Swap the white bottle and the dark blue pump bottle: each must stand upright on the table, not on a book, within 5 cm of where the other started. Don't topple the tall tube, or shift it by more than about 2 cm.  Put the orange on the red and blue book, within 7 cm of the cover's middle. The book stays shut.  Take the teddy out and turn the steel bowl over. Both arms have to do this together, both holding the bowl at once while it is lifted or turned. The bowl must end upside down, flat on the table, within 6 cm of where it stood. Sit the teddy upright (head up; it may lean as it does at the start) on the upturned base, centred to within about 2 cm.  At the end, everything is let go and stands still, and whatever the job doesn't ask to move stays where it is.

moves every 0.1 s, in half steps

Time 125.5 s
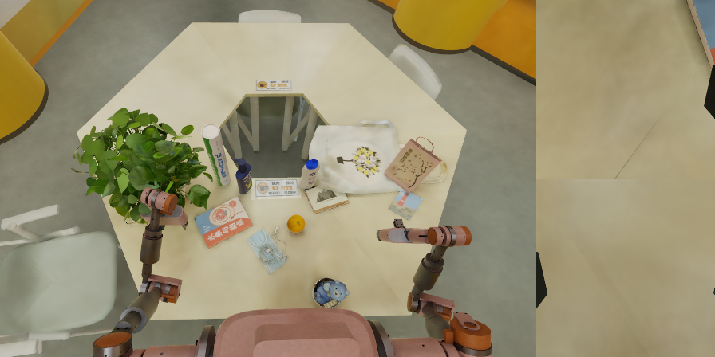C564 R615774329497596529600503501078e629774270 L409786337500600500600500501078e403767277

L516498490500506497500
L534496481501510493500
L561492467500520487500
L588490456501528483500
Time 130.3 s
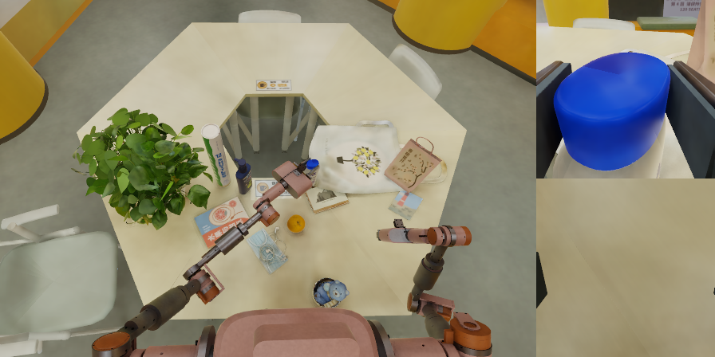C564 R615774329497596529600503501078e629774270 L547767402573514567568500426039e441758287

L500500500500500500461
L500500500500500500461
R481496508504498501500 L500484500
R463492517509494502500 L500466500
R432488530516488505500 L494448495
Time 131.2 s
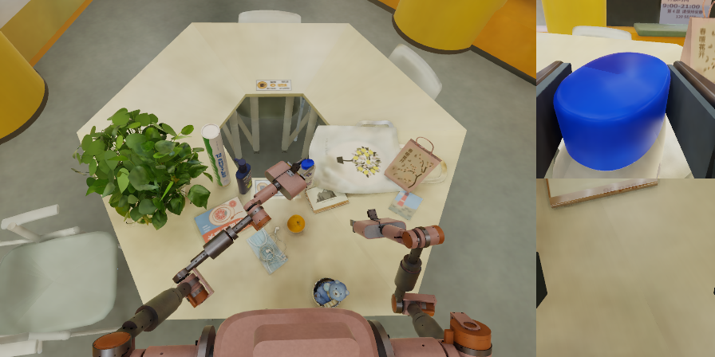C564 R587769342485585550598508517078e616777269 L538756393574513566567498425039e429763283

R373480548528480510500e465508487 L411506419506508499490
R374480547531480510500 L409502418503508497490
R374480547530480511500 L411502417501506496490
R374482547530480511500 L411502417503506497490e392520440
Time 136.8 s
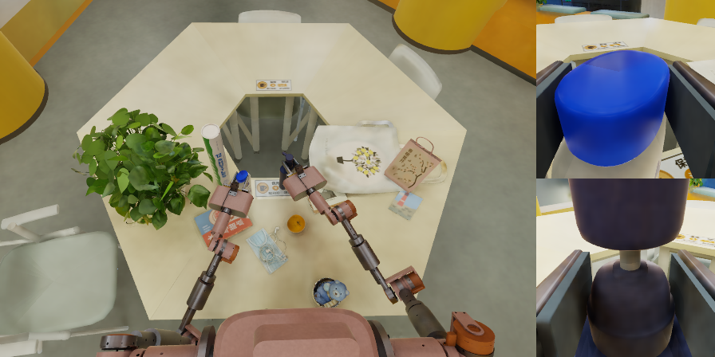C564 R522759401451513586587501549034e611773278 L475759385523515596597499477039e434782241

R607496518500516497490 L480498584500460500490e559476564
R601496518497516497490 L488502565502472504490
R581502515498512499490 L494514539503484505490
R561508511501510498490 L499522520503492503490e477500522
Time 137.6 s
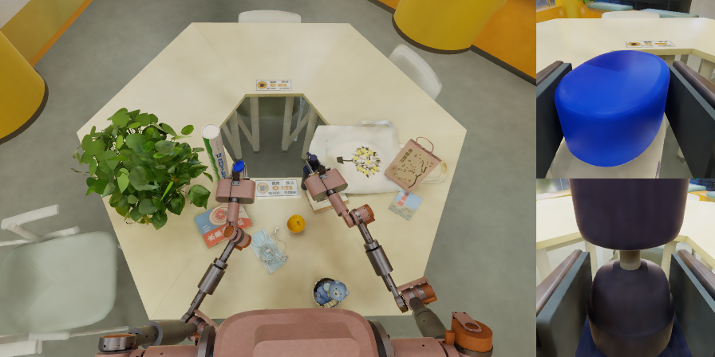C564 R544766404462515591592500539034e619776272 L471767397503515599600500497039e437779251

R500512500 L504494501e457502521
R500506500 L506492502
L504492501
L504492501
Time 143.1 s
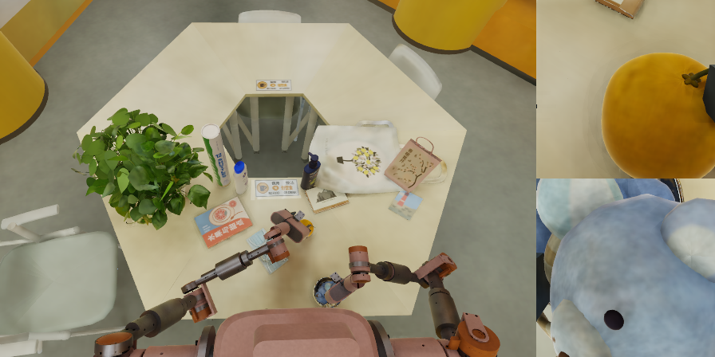C564 R567794281499600500584501554070e635762290 L537799351544578545574497433075e439768276

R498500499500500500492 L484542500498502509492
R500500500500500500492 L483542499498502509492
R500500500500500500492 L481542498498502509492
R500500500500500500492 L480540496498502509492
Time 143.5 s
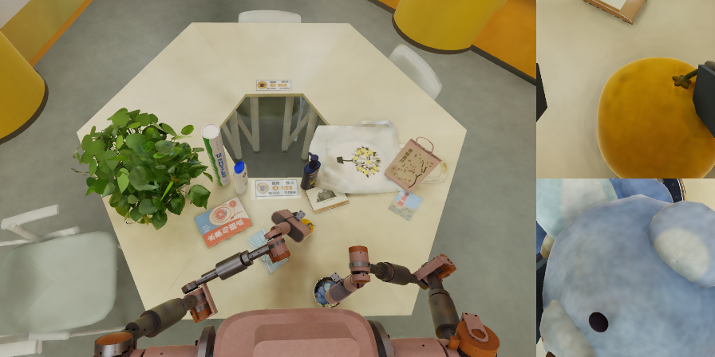C564 R566794280499600500584501554060e635763289 L537799352544578545574497433065e439768276

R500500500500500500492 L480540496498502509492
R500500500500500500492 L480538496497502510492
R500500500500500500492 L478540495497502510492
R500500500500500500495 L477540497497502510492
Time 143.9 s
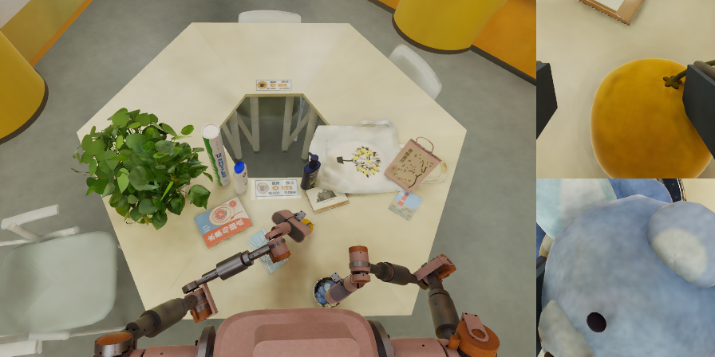C564 R566794280499600500584501554056e635763289 L538799351544578545574496433055e439768276

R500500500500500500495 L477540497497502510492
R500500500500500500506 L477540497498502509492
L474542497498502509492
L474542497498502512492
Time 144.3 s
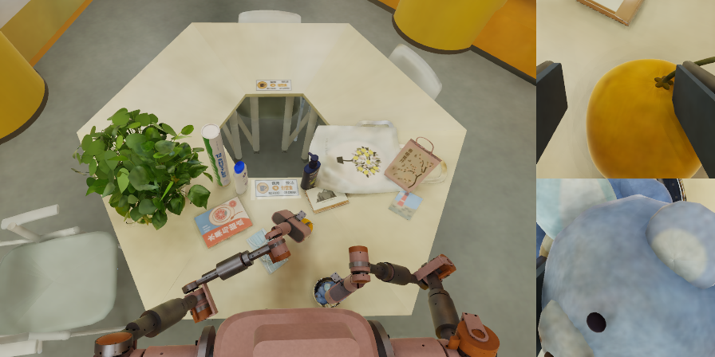C564 R566794280499600500584501554056e635763289 L538799351545577545574496433046e439768276

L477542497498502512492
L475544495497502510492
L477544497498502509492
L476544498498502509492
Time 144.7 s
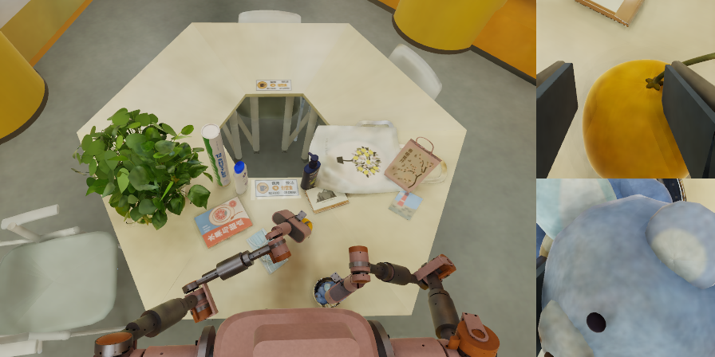C564 R566794280499600500584501554056e635763289 L538798351544577545574497433037e439767276

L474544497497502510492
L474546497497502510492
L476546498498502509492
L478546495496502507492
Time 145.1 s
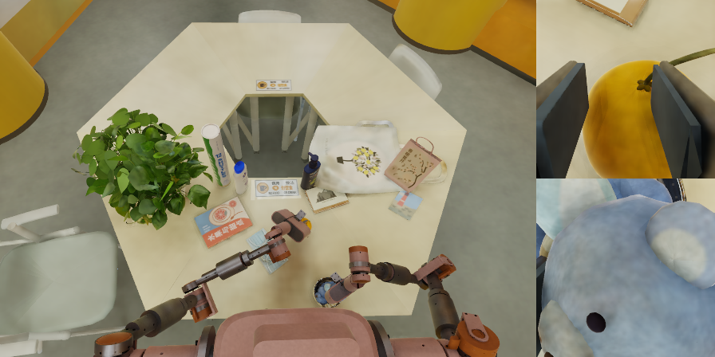C564 R566794280499600500584501554056e635763289 L538798352544577545574498433027e439767276

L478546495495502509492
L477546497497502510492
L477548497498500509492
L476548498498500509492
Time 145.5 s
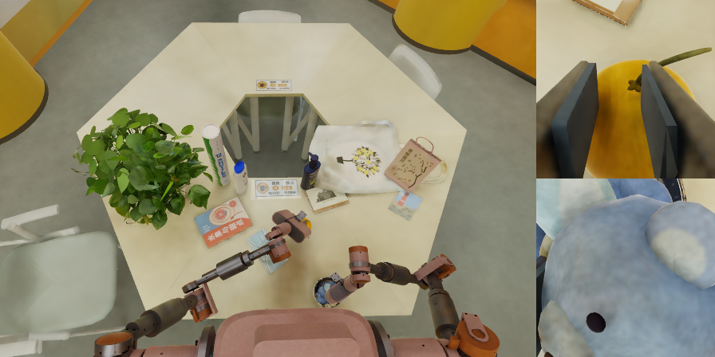C564 R566794280499600500584501554056e635763289 L538798351544578545573497432017e439767276

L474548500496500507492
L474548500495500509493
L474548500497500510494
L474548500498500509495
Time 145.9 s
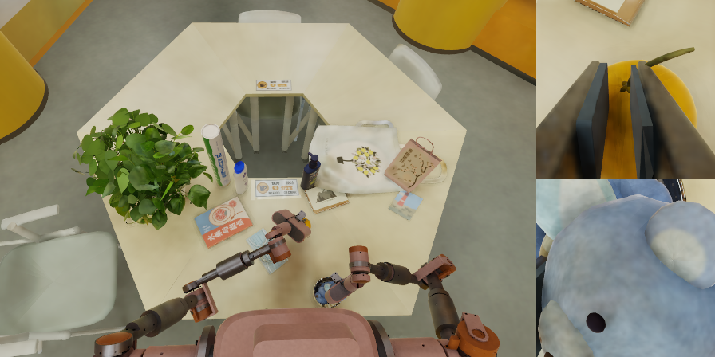C564 R566794280499600500584501554056e635763289 L538798351544578545574498432008e439767276

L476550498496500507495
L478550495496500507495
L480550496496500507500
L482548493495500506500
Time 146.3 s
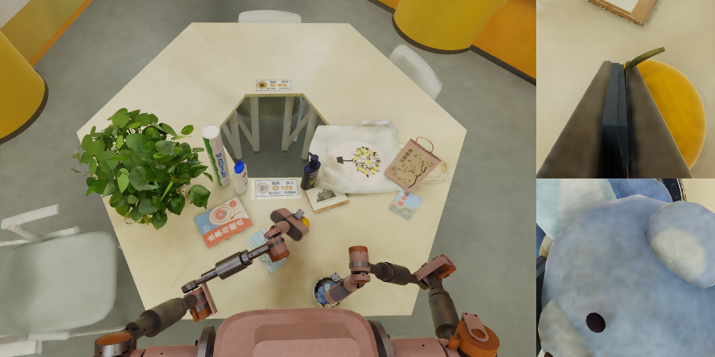C564 R566794280499600500584501554056e635763289 L536798353543578547574500433000e439767276

L486548489495500506500
L486548489495500506500
L486546489495500506500
L486548489493500505500
L486546489493500505500
L487548487494500508500
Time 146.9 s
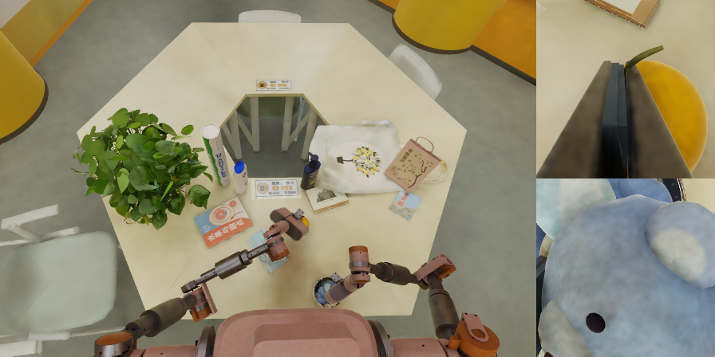C564 R566794280499600500584501554056e635763289 L536798354543577547574499433000e438768276

L487546487494500508500
L487548487495500506500
L500500500500500500500
L500500500
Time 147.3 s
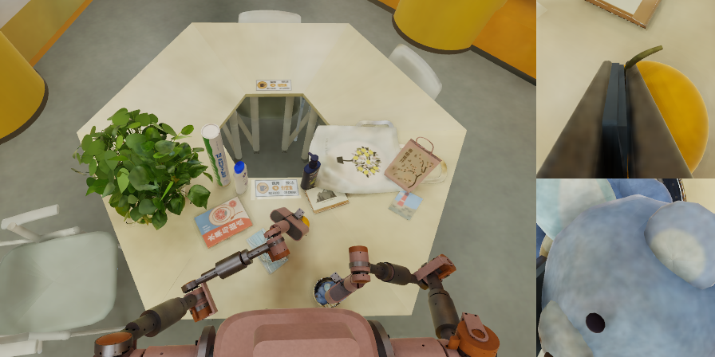C564 R566794280499600500584501554056e634763290 L536798354543577547574500433000e439767276

L494512495
L494512495
R500484500 L492512494497500503516
R500466500 L492512494497500503516
R499444502 L489500486497500503510
R499430502 L482488478
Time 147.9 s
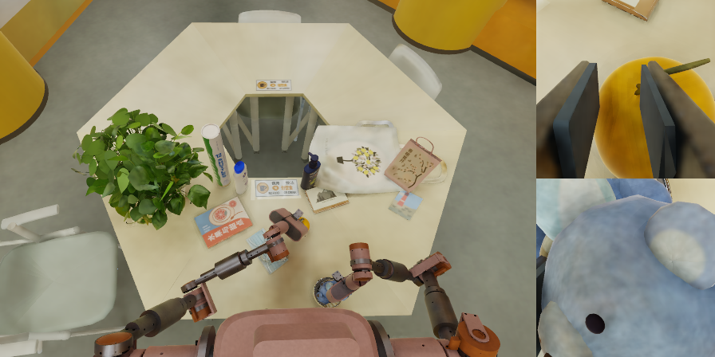C564 R567786280500600499585500553056e630762293 L534798352541579546574500433019e438768276

R500430518502490504500e463484529 L477478465495500503540
R504434537501482508500e486474533 L476468457493500505540
R513460570501468511500 L484470459496502505539
R521486595501454514500 L489478463496502505519
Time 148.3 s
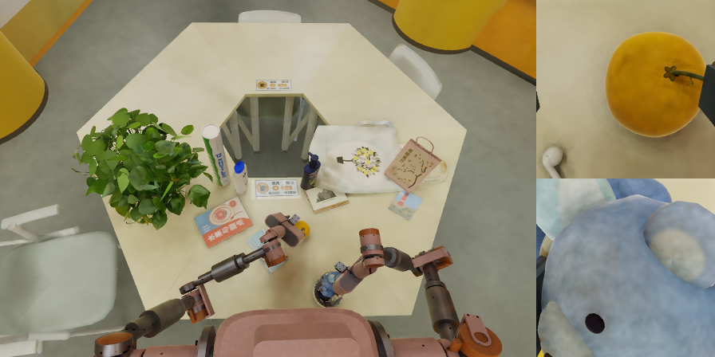C564 R568775290493600499570505571056e631756299 L529794344538582542574501433075e437768275

R528496605502456507500 L494490479497500503505
R532500609501458498500e552470506 L499498494
R534508607502460491500e522480508
R532518601503462487500
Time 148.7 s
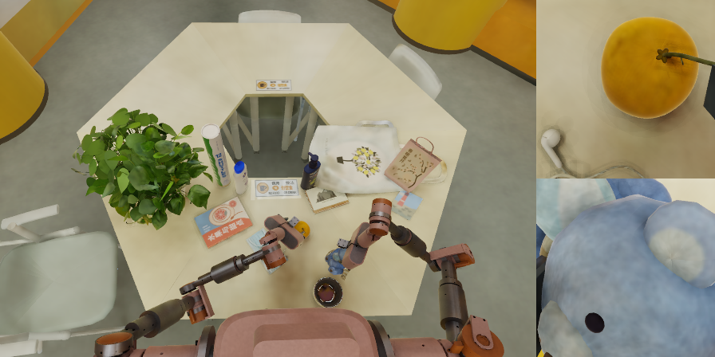C564 R574776312495600499541503591056e642750300 L528793342537583542574501433078e437769275

R521550569503474490500
R514580540501488493500e512528469
R509582515e506542458
R502572501
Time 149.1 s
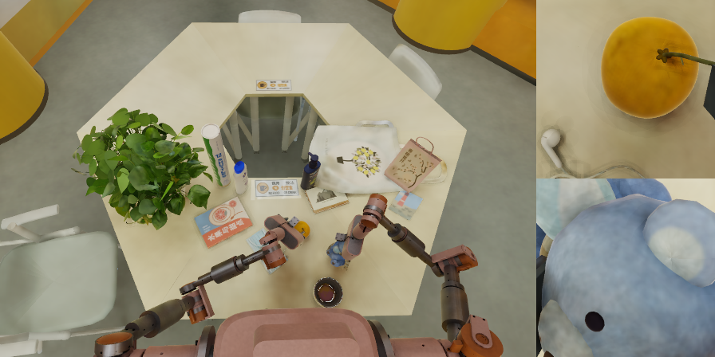C564 R576790321500600500533500594056e645752297 L528793342537583542574501433078e437769275

R501556496
R503544497
R501524498
R501506498e498510490
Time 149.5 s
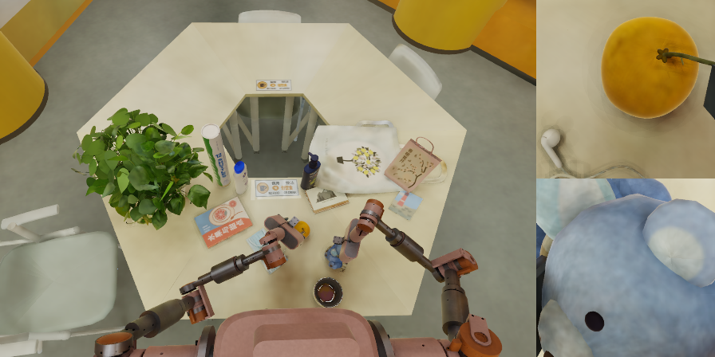C564 R576797320500600500533500595056e647755293 L528793342537583542574501433078e437769275

Re497508495
hold
hold
hold
L508506491501500498500
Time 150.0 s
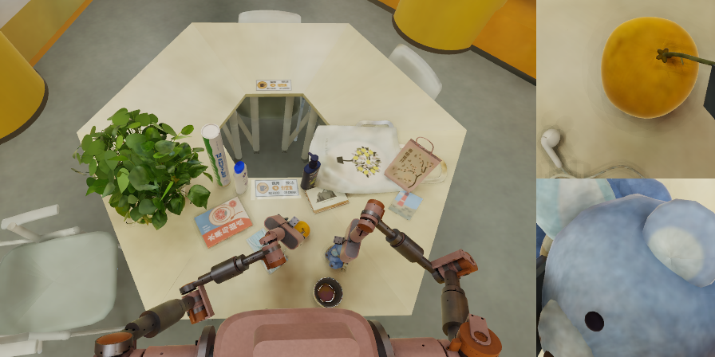C564 R577797320500600500533500594056e646755293 L528793342537583542574501433078e437769275

L516512480
L520524482501502498500
L522530489
L517530501
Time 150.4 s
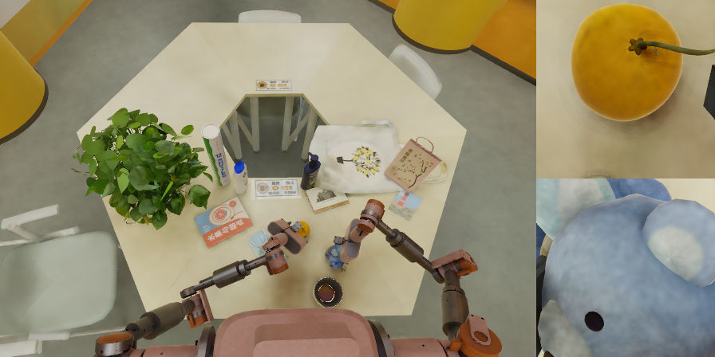C564 R577797320500600500533500594056e646755293 L532798339538582542574501432078e437770272

L514528509
L505516507e507506488
L500506503e504506488
hold
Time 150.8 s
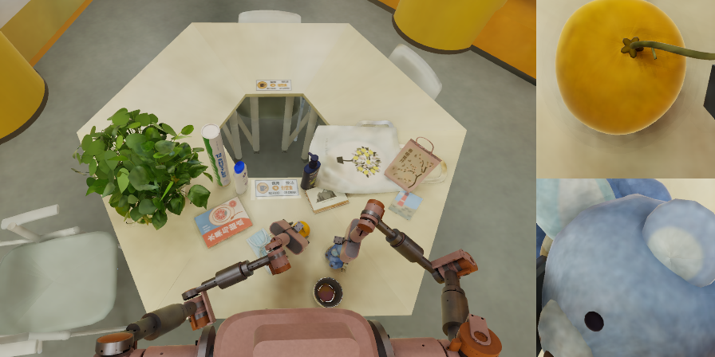C564 R577797320500600500533500594056e646755293 L533801340538582542573501432078e439771271

hold
hold
L505508504
L510518510
L510524513
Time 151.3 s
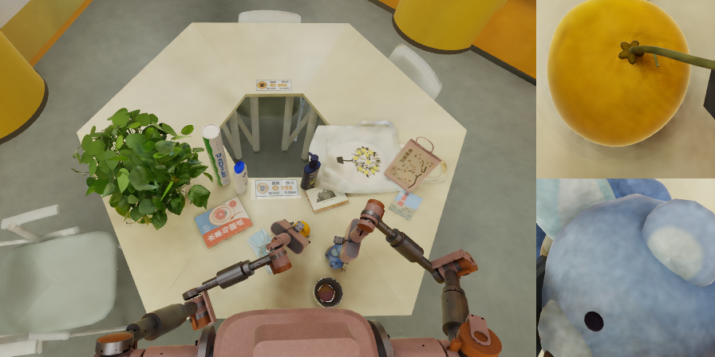C564 R577797320500600500533500594056e646755293 L535804341538582542573501432078e440771271

L511524514
L513524513
L511522512
L505514507
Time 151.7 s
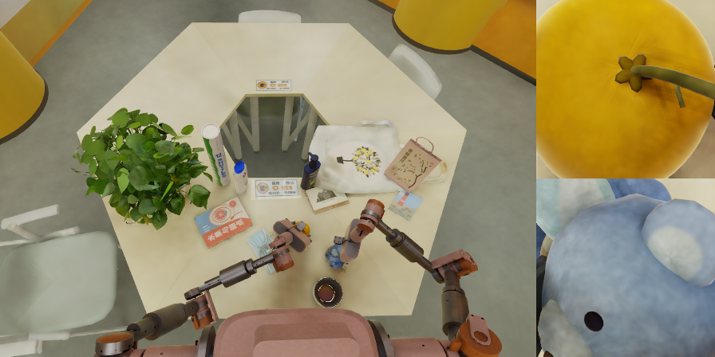C564 R577797320500600500533500594056e646755293 L537808343538582542574501432078e441770271

L502504501
hold
hold
L500500500501500498495
L500500500501500498495
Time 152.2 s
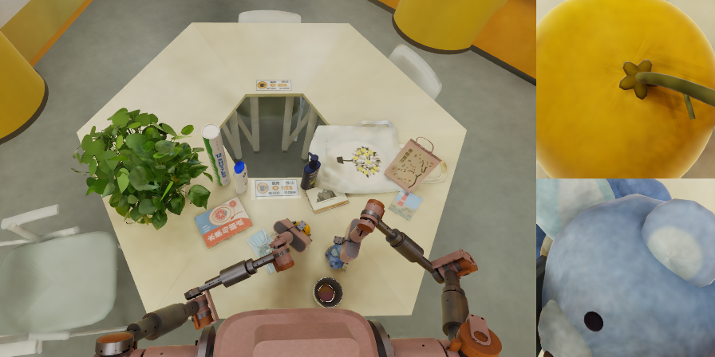C564 R577797320500600500533500594056e646755293 L537808344538582542573501432075e441770271

L500502500500500500492
L502500501500500500492
L500500500500500500492
L500500500500500500492
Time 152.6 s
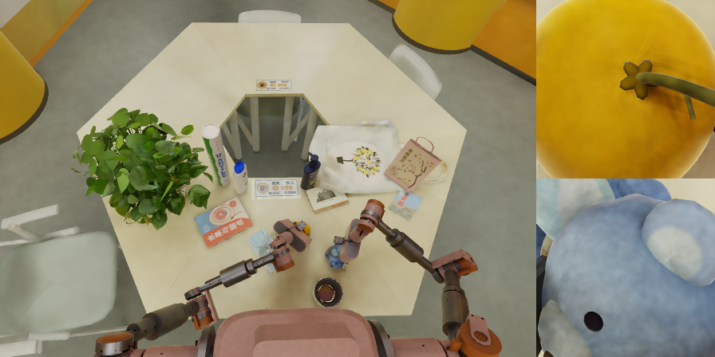C564 R577797320500600500533500594056e646755293 L537808344538582542573501432069e441770271

L500500500500500500495
L500482500500500500495
L500464500500500500506
L487444503500498500500
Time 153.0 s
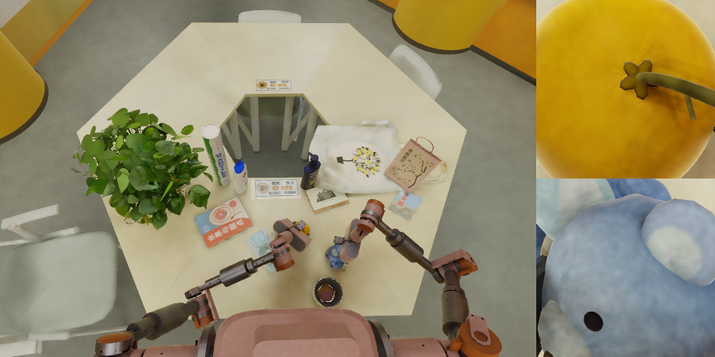C564 R577797320500600500533500594056e646755293 L536805343537583542574501433069e441770271

L479428504500494497500
L440448508503486497500
L404472510503480497500
L382490512501476498500
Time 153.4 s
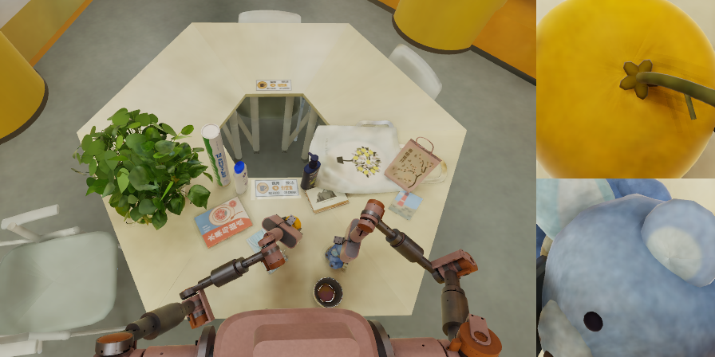C564 R577797320500600500533500594056e646755293 L523795345534581547581500441069e435771270

L372500512501474498500
L371500513501472498500
L369502512500472500500
L369502512500474500500
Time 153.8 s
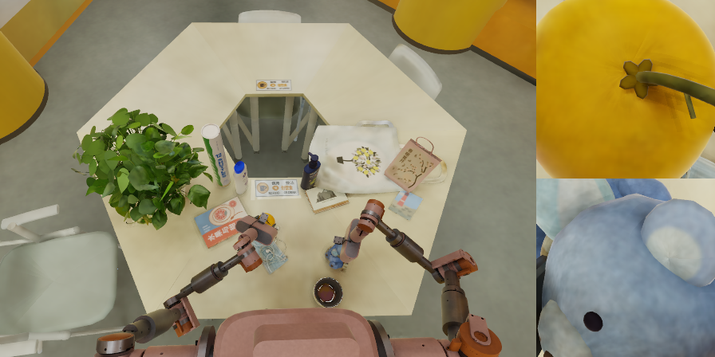C564 R577797320500600500533500594056e646755293 L496795347525581553591499458069e422776264

L369502512500474500500
L367498511499472502500
L367498511497472503500
L383504510499476502500
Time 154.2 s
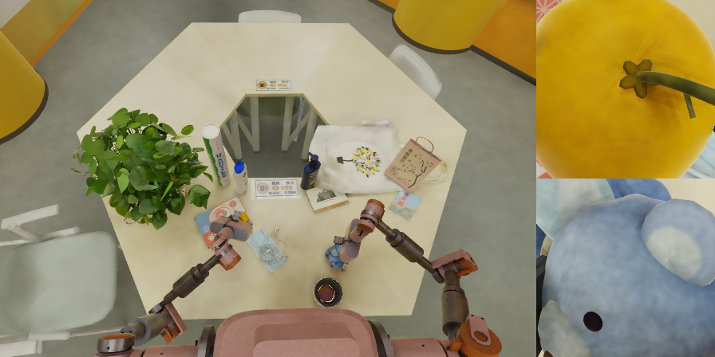C564 R577797320500600500533500594056e646755293 L469795349514582556597500477069e411778258

L397508509499478502500
L430524507499484502500
L461540504499492502500
L482544500
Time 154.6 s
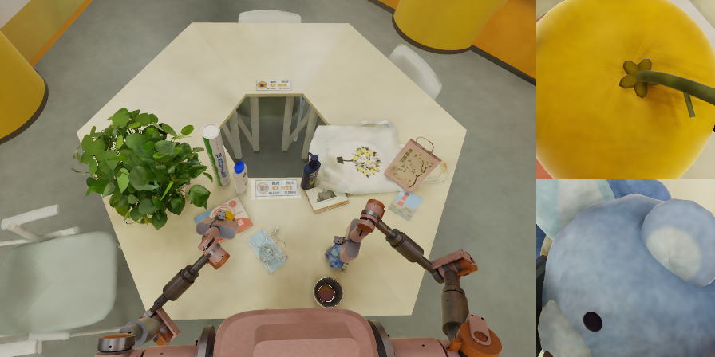C564 R577797320500600500533500594056e646755293 L457800351508582556599500486069e404779254

L493542499
L497524500
L497508500
hold
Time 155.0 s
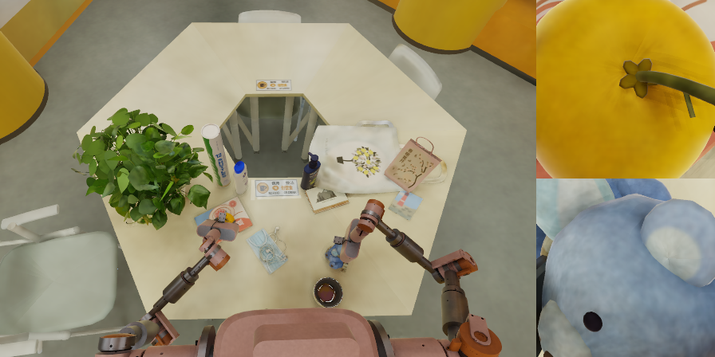C564 R577797320500600500533500594056e646755293 L456805350508582556599500486069e404779251

hold
hold
R500500500500500500523 L500498500500498500514
R500500500500500500523 L501498498500500500509
R500480500500500500507 L501482493
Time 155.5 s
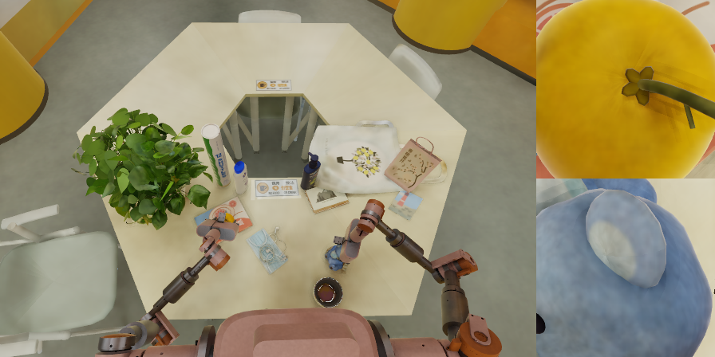C564 R577797320500600500533500594079e646755293 L456804350507582556599500487077e404779252

R499462502 L499466489
R497436500 L498438483
R497414500 L499418476
R499416479506500518500e498506493 L522416469498514496500
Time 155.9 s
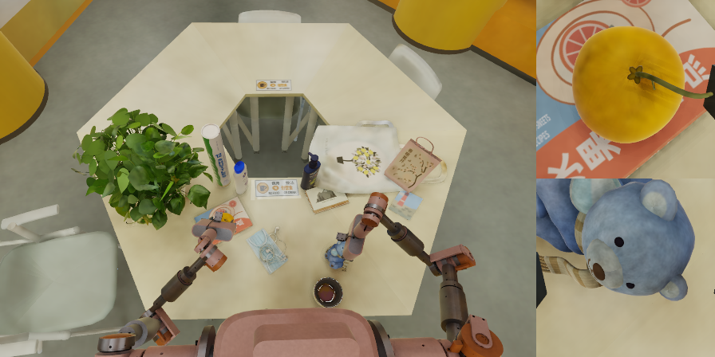C564 R577783320498600500534501594079e646753295 L455791346508583556599501485077e405778256

R503430456511500534500e531528453 L543426466496528492500
R508462424513502554500 L576448464492548488500
R511492398517502568500 L601468461487566484500
R520512393519504572500 L609480458485570483500
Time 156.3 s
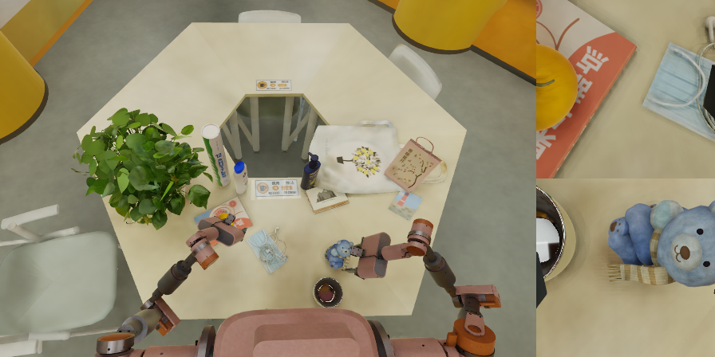C564 R576776304456589511531503595079e663758266 L473782337535585540585490448077e405775264

R520522390520504570500 L609482455488570483500
R525536394518506564500e611368123 L611488446494570479500
R528546393520508568500e547336154 L611494440497568475500
R531560399522510567500e475364198 L606504434501560470500
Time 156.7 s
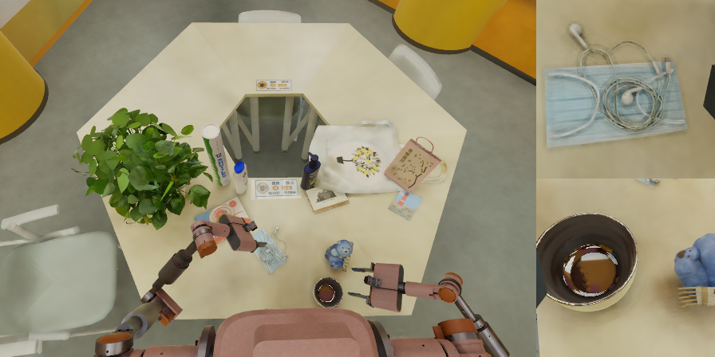C564 R576780285423561519524501597079e681746207 L496780326563577512544478413077e405772269

R539574405521516566500e406420245 L601510427504556470500
R543578422517520555500e387464307 L596518421509552466500
R539568439515520545500e386490361 L595524415510548462500
R528546463506518528500e427498422 L592532410513544459500
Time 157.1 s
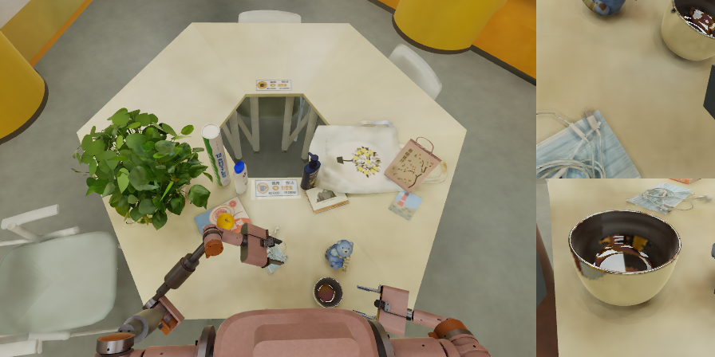C564 R582791273410532529530498595079e667739177 L517783310581558490501482402077e407776262

R509516489494510511500 L589534407515540456500
L579534412513536459500
L573532417510532462500
L552524439507524472500
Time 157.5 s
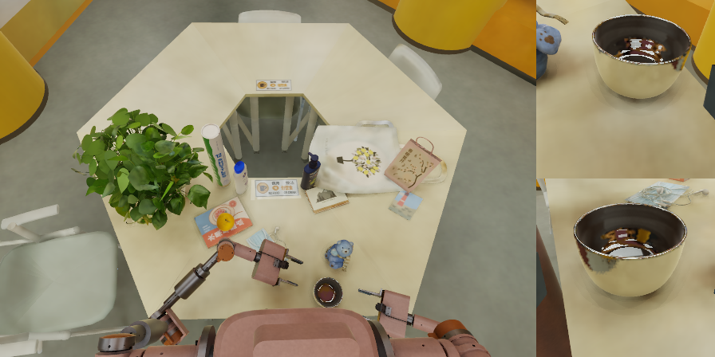C564 R582792272410530531533500594079e664739174 L532790292590535472471497404077e412780253

L537516458504516483500
L519508480502508491500
L505502494e495498506
Le491498505
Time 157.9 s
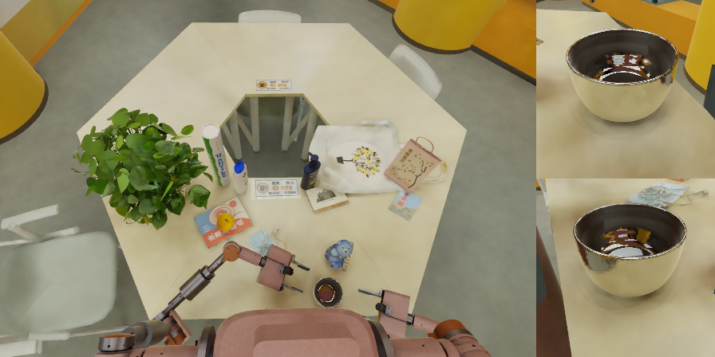C564 R582792272410530531533500594079e664739174 L536791289590529468467501406077e414780252

hold
hold
hold
R491514505 L509514495
R480526509 L519528492
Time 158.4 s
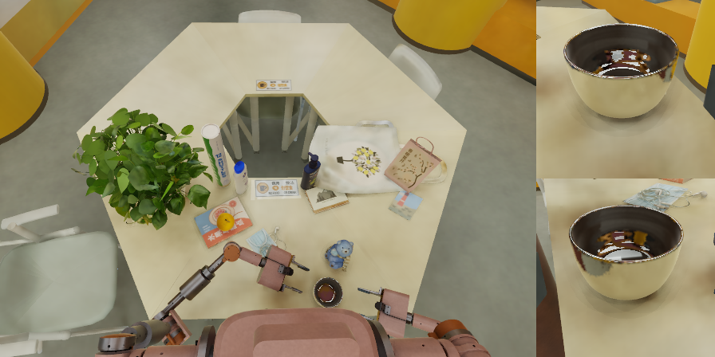C564 R581793273410529531533500594079e664740175 L537793288590529468466501406077e414780252

R466536513 L531542487
R457542514 L540552483
R460534514 L538542485e515500504
R467524512 L533528488e506496512
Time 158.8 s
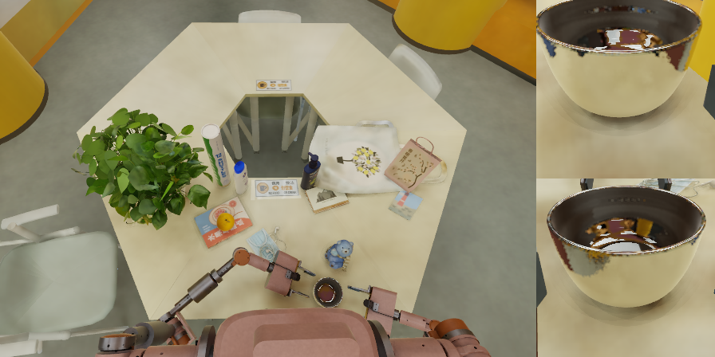C564 R574800276410529531533500594079e659748178 L544802285590529468467500406077e419781251

R470518512 L529522487
R471516510 L527518489
R482508506500500500494 L516508493500500500494
R493502502500500500494e487508497 L505502497500500500494
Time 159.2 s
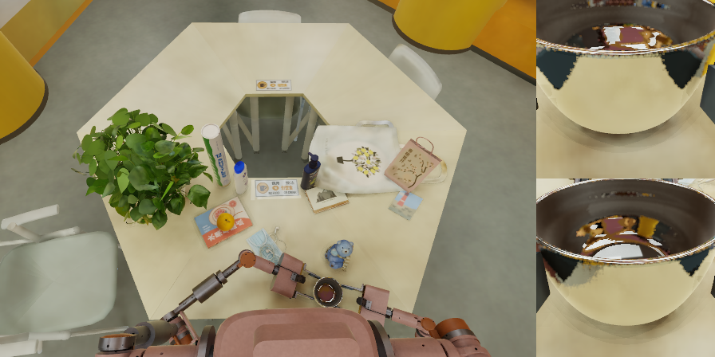C564 R569803277410529531533500594075e656752180 L549805284590529468466501406073e421780252

R500500500500500500488e490504497 L501500498500500500488e492498509
R500500500500500500488 L501500498500500500488e492498509
R500500500501500498489 L498502499500500500489
R498502499500500500491 L501500498500500500492
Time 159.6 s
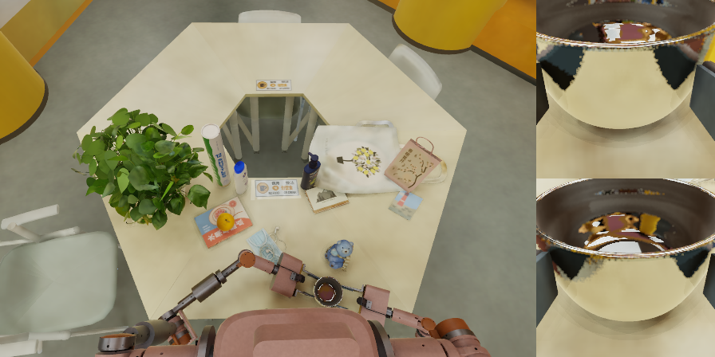C564 R570803278410530532533500594068e655752179 L548805285590530469467501406064e420780253

R500502500500500500494 L503500497500500500494
R500502500500500500494 L501500496500500500494
R498500499500500500504 L501500498500500500495
L501500498500502500505
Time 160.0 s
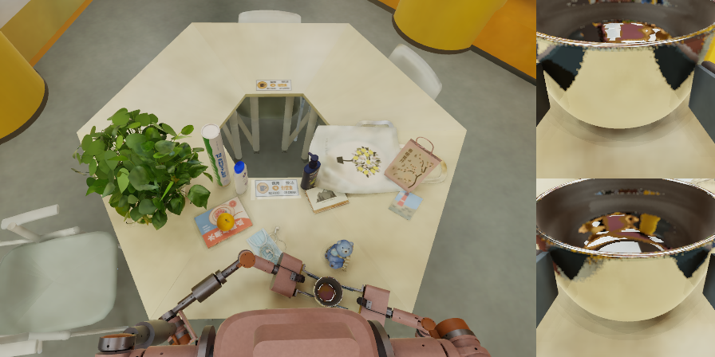C564 R570803278410530532533500594068e655752179 L548805285590530469467501406063e420780253

hold
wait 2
L503500497
R498496499 L501492498
R501488498 L500486497
